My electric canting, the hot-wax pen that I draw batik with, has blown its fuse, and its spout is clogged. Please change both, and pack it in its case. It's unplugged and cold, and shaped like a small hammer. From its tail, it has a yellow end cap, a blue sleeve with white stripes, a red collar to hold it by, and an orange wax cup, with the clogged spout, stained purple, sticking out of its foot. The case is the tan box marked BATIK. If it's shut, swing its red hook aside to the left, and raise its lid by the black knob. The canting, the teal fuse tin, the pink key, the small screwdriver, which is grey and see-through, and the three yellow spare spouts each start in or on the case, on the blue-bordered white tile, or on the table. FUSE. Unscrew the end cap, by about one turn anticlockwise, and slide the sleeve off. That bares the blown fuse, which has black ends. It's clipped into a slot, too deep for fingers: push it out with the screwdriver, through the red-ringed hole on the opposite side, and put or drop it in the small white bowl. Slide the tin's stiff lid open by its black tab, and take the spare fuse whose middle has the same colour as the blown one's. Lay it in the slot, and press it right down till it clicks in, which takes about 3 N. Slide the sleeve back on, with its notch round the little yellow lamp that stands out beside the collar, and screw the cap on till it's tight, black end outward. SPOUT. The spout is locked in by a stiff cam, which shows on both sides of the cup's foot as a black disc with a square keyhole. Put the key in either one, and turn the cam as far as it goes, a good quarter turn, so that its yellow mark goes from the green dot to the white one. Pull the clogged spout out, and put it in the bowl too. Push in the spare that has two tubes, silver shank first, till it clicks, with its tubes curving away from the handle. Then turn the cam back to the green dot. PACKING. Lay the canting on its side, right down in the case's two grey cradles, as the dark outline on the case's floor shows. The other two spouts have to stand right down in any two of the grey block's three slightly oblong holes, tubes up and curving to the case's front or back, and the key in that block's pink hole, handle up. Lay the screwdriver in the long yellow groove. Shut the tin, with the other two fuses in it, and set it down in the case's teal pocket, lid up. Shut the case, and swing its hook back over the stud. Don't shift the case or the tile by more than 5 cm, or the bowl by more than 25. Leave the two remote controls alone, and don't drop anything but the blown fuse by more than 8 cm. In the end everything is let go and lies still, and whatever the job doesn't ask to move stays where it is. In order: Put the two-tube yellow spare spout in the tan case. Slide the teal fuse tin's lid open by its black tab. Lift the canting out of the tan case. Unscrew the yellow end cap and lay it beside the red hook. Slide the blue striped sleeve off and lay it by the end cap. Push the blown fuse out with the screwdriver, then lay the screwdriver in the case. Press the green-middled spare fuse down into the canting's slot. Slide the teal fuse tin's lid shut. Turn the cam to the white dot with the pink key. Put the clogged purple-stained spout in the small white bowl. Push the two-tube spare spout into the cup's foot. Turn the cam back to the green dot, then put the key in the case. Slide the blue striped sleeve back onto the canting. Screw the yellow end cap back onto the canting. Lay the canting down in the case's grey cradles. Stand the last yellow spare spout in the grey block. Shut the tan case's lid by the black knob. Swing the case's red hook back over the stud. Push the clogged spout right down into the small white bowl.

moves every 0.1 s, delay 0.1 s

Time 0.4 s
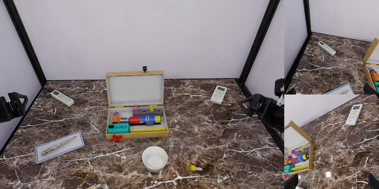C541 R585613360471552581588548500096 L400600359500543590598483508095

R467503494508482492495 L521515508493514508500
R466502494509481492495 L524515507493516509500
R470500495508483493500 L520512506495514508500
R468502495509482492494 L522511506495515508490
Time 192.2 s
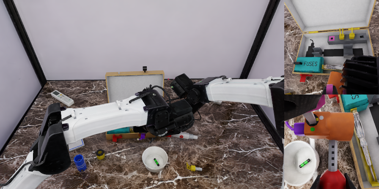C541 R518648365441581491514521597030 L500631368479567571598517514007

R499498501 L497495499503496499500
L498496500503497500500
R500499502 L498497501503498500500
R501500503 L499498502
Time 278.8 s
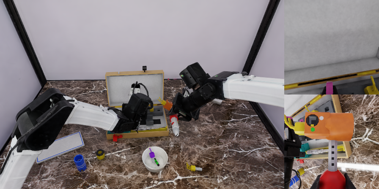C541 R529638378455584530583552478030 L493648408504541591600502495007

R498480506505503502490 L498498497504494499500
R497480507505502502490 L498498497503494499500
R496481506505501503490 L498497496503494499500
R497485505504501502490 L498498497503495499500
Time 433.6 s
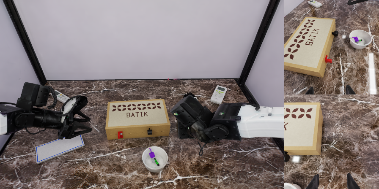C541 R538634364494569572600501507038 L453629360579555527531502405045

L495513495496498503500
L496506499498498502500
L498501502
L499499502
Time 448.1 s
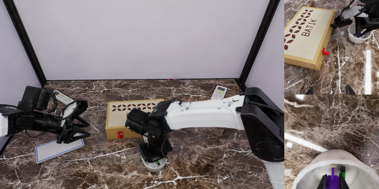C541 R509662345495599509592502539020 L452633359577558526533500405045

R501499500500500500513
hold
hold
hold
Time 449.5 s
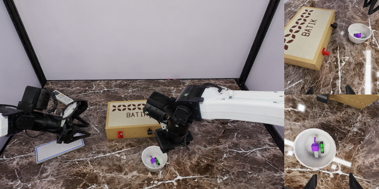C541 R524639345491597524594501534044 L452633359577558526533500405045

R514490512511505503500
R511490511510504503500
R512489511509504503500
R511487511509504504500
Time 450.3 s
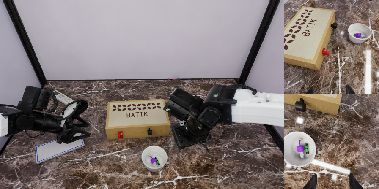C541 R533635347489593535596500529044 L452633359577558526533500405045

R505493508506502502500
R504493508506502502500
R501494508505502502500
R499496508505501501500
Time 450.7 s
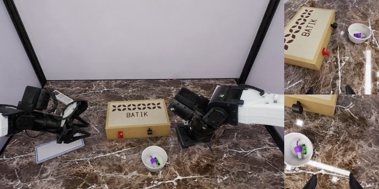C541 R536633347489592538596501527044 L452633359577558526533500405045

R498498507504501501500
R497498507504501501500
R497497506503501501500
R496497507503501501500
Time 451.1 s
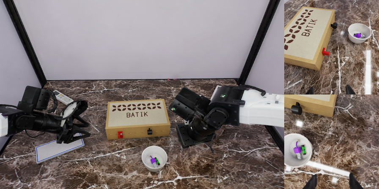C541 R536634347489592538596500527044 L452633359577558526533500405045

R497497506503501501500
R497498505
R498498503
R498499501
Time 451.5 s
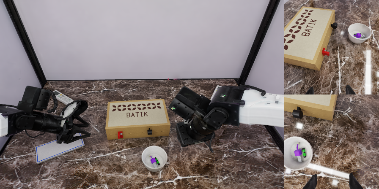C541 R535633348488591541596500527044 L452633359577558526533500405045

hold
hold
hold
hold
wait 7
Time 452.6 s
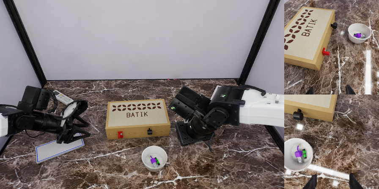C541 R535633349488590541597501526044 L452633359577558526533500405045

hold
hold
hold
hold
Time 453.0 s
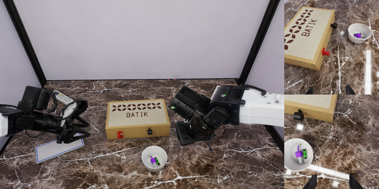C541 R535632349488590541597501526044 L452633359577558526533500405045

done
